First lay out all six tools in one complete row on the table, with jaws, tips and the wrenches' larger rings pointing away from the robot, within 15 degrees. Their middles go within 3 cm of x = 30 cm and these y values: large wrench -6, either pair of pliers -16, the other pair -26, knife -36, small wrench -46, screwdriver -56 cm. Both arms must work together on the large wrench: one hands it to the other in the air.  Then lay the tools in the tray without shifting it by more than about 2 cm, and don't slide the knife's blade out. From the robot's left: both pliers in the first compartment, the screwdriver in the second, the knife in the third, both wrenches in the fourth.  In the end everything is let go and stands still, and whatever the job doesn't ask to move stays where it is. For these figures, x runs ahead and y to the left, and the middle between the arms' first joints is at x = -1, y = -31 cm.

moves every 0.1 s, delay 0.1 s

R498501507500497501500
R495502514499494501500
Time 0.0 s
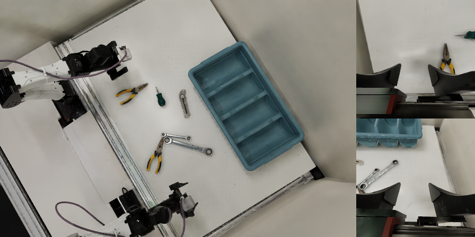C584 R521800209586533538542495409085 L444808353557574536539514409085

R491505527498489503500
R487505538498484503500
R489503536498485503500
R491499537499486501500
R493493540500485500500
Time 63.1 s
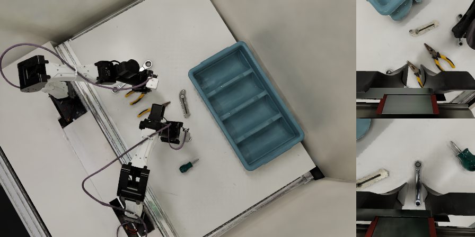C584 R505831269573567485478502403044 L481809323573567487478504402039

R497506491497499501500 L512511474498535510500
R497503494 L511512474498534511500
R497503494498500501460 L509512474498534511505
R497503494498500502460 L508513473498534511505
R496503496499500502470 L505513472498535511506
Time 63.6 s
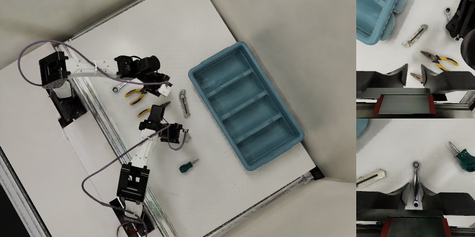C584 R505832268574566484478501402021 L494809318561573468447507416044

R496503497499500502491 L504514470498535512500
R496503497499500502491 L503514468498535512500
R496503497499500502491 L501513467498535513500
R496503497 L498513469498533513500
R497503497 L495512470497532513500
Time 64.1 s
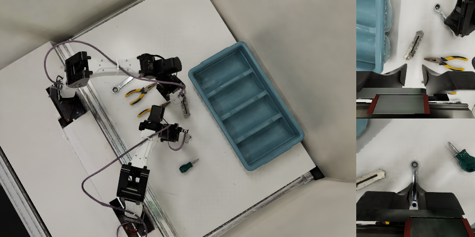C584 R505832267574565484478501402011 L505811312543579456421510440048

R497497498 L491512472497529513500
R498491498 L488512474496526513500
R499484498 L483511476495521513500
R500478499 L479510478494517513500
R501474502 L476509480493513513500
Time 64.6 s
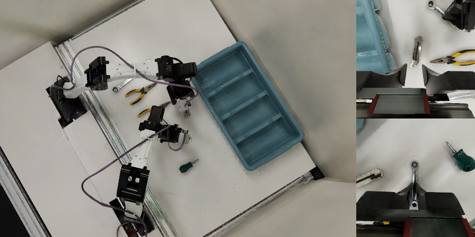C584 R504832266573566482478498402011 L512813308528583452407510464048

R503470506 L477507481493511512500
R506468511505500499491 L479507482492509511500
R508469515507500497491 L479507482492507510500
R510467517508500496491 L480507482492506510500
R511465517508500495491 L482507482492506510500
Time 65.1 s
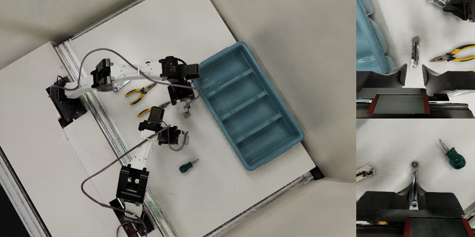C584 R502831262569569479479491403011 L512813307521585451404508473048

R512462518508500494491 L484506482492506510500
R513461518509500494491 L485507482492506510500
R513464518509500494491 L481508482492505510500
R512467516508500494491 L479508483492504510500
R512470516508500494491 L478507484492504510500
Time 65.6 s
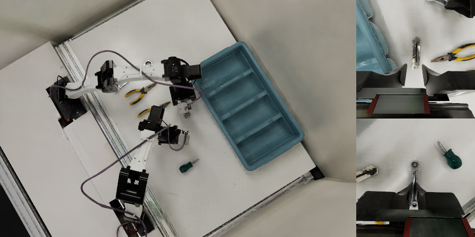C584 R502828262569570479479491403011 L513813306519585451403508476048

R512472517508500494491 L479507484492503510500
R512472517508500494491 L479506484492503510500
R512472517508500494491 L480506484492503510500
R511474516508500494491 L482506485492503509500
R509481510506500494491 L486506488493502507500
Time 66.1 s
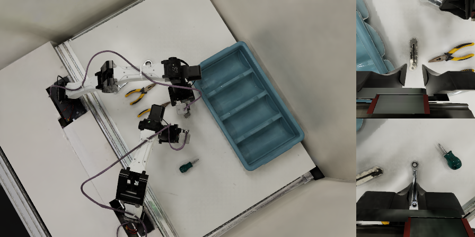C584 R503825265569570481479495402011 L511814304515584449403504478048

R507490504502500495491 L492503492495501504500
R505498501500500497491 L496500496
R503502500 L498500499
R502503501
R501503501 L501497502
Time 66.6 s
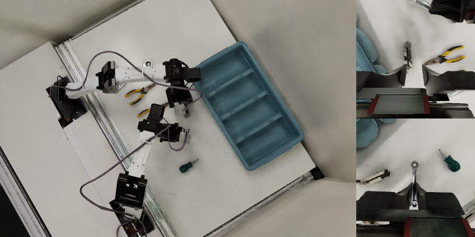C584 R505820267572568484479499402011 L508816301510582444402497479048

R500503501 L502496502
R500503501 L502496502
R500504501 L502497502
R499504500 L502496502
R499503500 L502496502
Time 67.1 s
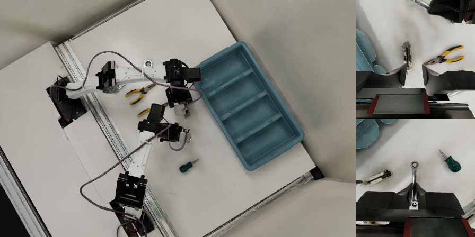C584 R505820267572567484479500402011 L507816301509582444402496479048

R499503499 L503496502
R499503499 L503496501
R499503499 L507500496499500498500
R499503499 L512504491497499498500
R499503499 L517509485494499497500
R499502499 L522516479491499497500
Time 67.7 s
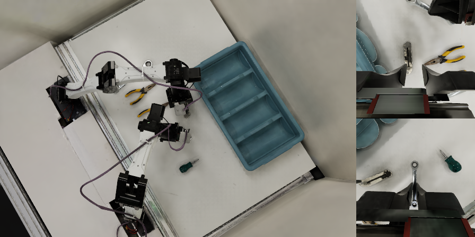C584 R505820267572567484479500402011 L509815301511582443402499479048

L521526476489499500500
L519531476489499501500
L515531480490499502500
L511527484492498501500
L509523489494499501500
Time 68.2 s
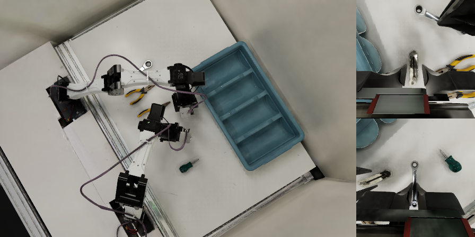C584 R505821267572567484479500402011 L515821295514576436402500479048

L506523492495499501500
L504521494496499501500
L502523496497499502500
L500519497497499502500
L502510497
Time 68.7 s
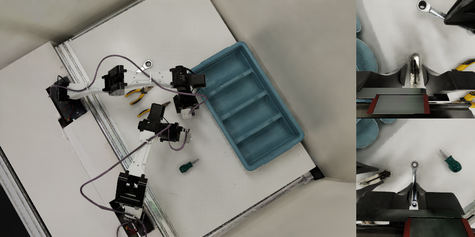C584 R505821267572567484479500402011 L516826294514574434402500478048

L501508497
L501504497
L501503497
L500502497
L500502498
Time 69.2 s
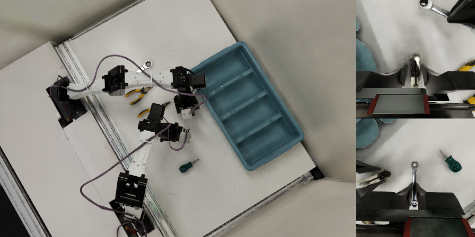C584 R505821267572567484479500402011 L517828294515573434402500478048

L499503498
L499503499
L499504499
R500500498499497500491 L499503500500500501460
R500499497499495500491 L499503500501500501460
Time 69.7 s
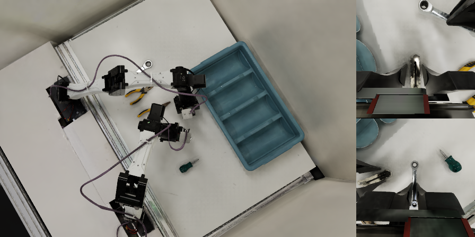C584 R505821267572567484479500402011 L517828293515572433403499478042

R501498494500488500491 L499503500501500501463
R502494493501483500491 L499503501501500501474
R503489494504477499491 L499503501501500501474
R505483500507474499491 L499503501501500501474
R505484504507471500491 L499503501
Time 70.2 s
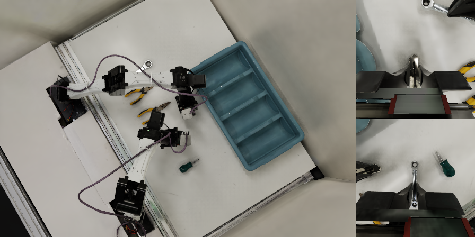C584 R505823260573568490493493400011 L517828293515572432403499477027

R505487506507469500491 L500503501
R504490507506468500491 L499500501
R503491507506468500491 L500497501
R502492509507468499491 L499490500
R502493511508469499491 L498484500
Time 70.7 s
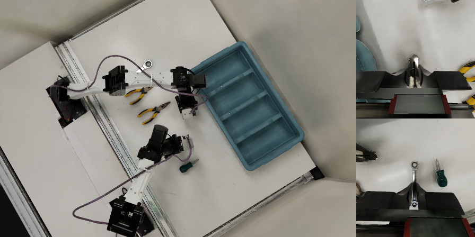C584 R506823255570570513525493403011 L517828293514572432403498477027

R502500513508474499491 L495478497
R501504516508479499491 L492474494
R501502519508485498491 L493477494
R500502519509490498491 L493472494
R501502518509493498491 L496466495501500495490
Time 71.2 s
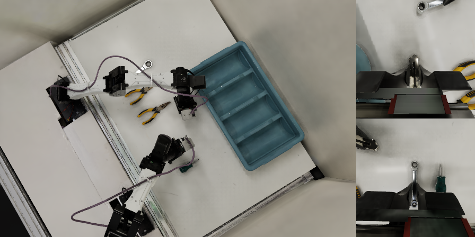C584 R506827254564571529546494412011 L514828292511572432403493478027

R502503516508495499491 L497464496501500494490
R502505514507496499491 L500462497502500493490
R502504513506497500491 L504461497502500491490
R501503513507497499491 L504463497502500492490
R501503512506498499491 L502464497501500492490
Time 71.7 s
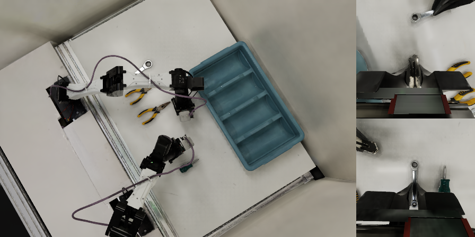C584 R507830255563570532549495413011 L511825290509573432403491478027

R501503512506498499491 L501465497501499492490
R501501512506498499491 L502466498501499493490
R501500510506498500491 L504467499501499492490
R500499508505498500491 L508468500502500491490
R500499508505498500491 L508469500502500491490
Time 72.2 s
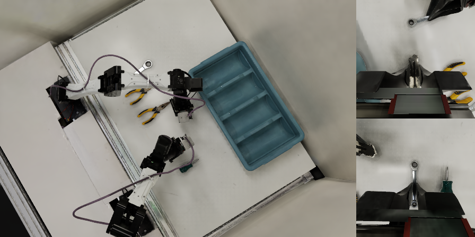C584 R507831256564569533549496413011 L510824289508573432403490478027

R499499508504498500491 L507469500502500491490
R499499508504498500491 L507469501502500491490
R499499507504498500491 L507470501501500492490
R499499506503498500491 L505477501501500494490
R500499504 L502489501500500497490
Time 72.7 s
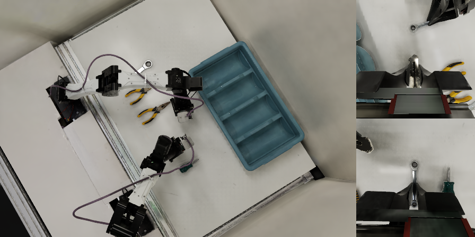C584 R507832257564568535550498413011 L511817289513573433403496478027

R500498503 L501499501
R501498502 L500504500
R501499500 L500504500
L500504500
L500504500
L500504500
L500504500
L500504500
L500504500
L500504500
L500503500500497501490
L499502499500495501490
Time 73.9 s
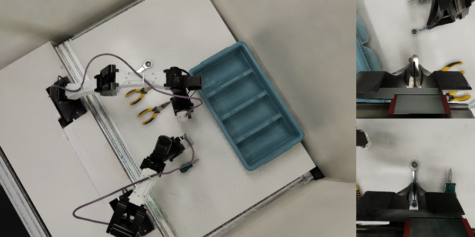C584 R507832258563568537551500414011 L512815289515573433403499478027

L497502498500488501490
L496494497500482500490
L500482496501477496490
L510472495501474491490
L514473495501471490490
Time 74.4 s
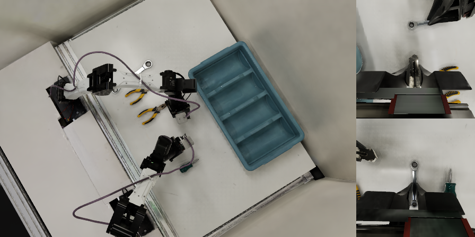C584 R507832258563568537551500414011 L507821289518575436408491463027

L514480496501470492490
L512486498501469494490
L512488499501468494490
R500499500500500500517 L510487500501468494490
R500499500500500500517 L510484500501467493490
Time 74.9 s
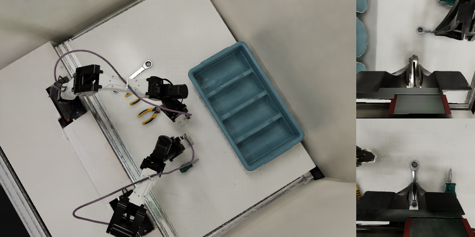C584 R507832258563568537551500414011 L506819287539576448424494435027

R500499500500500500515 L511482500500467492490
L511482501500467492490
R500495500 L510483502500467493490
R500492500 L510484503501466493490
R500482500 L508485503501466493490
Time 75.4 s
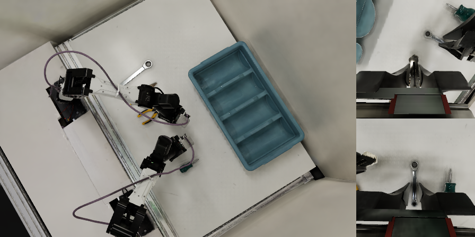C584 R507832258563568537551499414027 L505819286554577466451496413027

R501472501 L506485503501466493490
R503460496 L505485504501466493490
R505453491 L506485506501466492490
R507458477 L505485507501465492490
R507465467 L504486507501465493490
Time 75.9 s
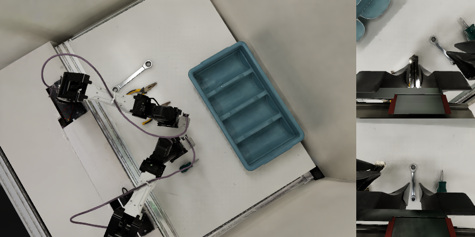C584 R509821256565566538550500413027 L504819285562578488482499402027

R502481474497498503500 L504486508501473493490
R500488473497497503505 L503486508501473494490
R499493472497496504505 L502487509502472494490
R500493467497495504508 L501488508502468495490
R502493463498496504505 L501488505502467495490
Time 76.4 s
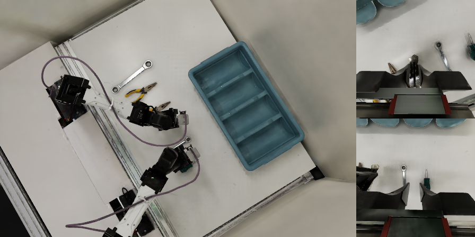C584 R513811246567565536547500412031 L502818286564577508512500401027

R498498466497495504508 L501491505502467495490
R495503469496494505505 L499500508503466497490
R494506473496493505506 L497516511505471499490
R494505476497494505500 L496524512505476500490
R492506484498494505500 L496521513506483500490
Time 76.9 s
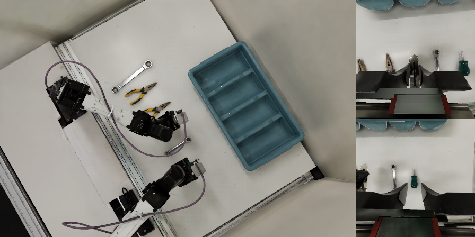C584 R518806232568565535546500411041 L502816284561575526542497409027

R492506488498494505500 L499517513505488499490
R491507490498494505500 L502513511505491498490
R492508490498495505500 L503512510505493498490
R493506491499495505500 L503515509505495498490
R492506493499495504500 L503515509505496498490
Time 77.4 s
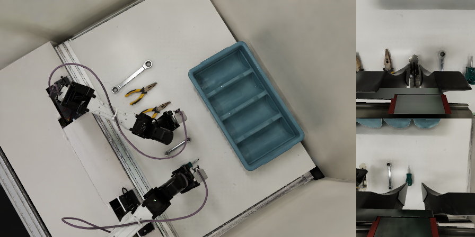C584 R519805227567566535547499412042 L500821286557576532551498414027

R492506493500495504500 L503514508505496498490
R493505494500496504500 L502516509505496498490
R493505493500496504500 L502517509506496498490
R492506496500496504500 L501516510506496499490
R491506499500496504500 L501513510506496499490
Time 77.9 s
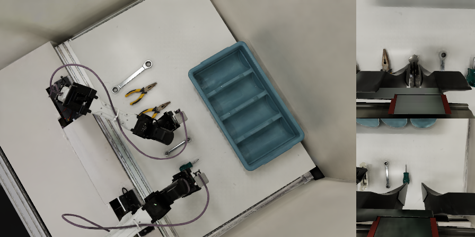C584 R519804223567566535547499412042 L500823286557576532551498414027

R491506502500496504500 L501510509506497498490
R491507502500496504500 L501508509505497498490
R492507502500496504500 L501508509505497498490
R492507503500496504500 L500507508505497499490
R493506502500497503500 L500505506504498499490
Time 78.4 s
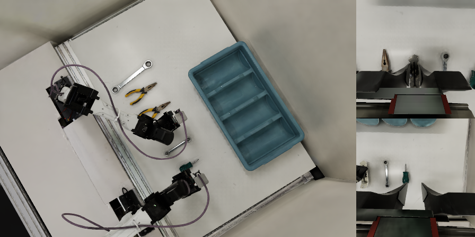C584 R519804223566566536549499413042 L501825287557575534552499415027

R495506501500498503500 L500502504503499500490
R497504500
R499502500
hold
hold
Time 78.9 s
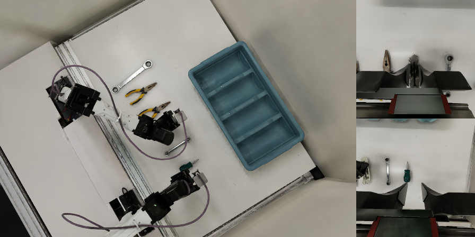C584 R517805223563568538551501414042 L500826288557573538554502416027

hold
L500499499499500500517
L500499499499500500517
L500499499499500500516
hold
R497502506 L500495499
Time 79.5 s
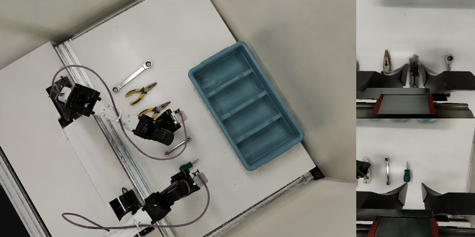C584 R517806223562569538551501414042 L500826288557573538554502416043

R494504513 L500491499
R489508524 L500481499
R485511533 L500470499
R485511536501504498500 L491464504501500497500
R488509535502506497500 L482460509502500495500
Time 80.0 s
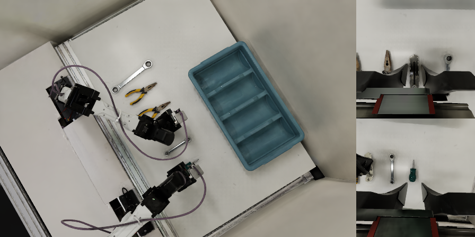C584 R512809230559571539555500417042 L501825288556573538554503416043

R491507532503507497500 L470464516504500492506
R494506530504508496500 L465470520505500490506
R495504528504508496500 L467479521506500489511
R495503528504507496500 L472485520506500488507
R496502526504507496500 L478487517505500488511
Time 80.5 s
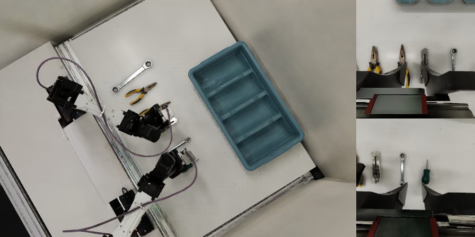C584 R505815242559572538555499417042 L488817293561568541553503416052

R498500524505506496500 L481487515505500488506
R502494519505506496500 L490485510503500489500
R503492519506506496500 L492485509503500490505
R503491518506505496500 L493487508502500491505
R503491519506504496500 L491489509502500493500
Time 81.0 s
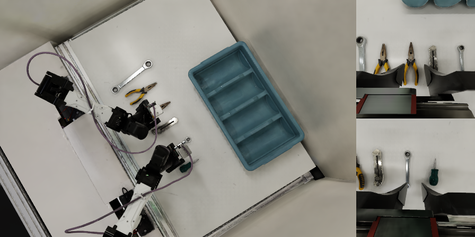C584 R502820247559572536553498415042 L481816297566561544553503415063

R503490519505504496500 L491490508502500494500
R504488518505504495500 L493490507502500494500
R504488518505503495500 L492491507502500494500
R505486517506503495500 L493492506502500495500
R505486517506503496500 L494492506502500495500
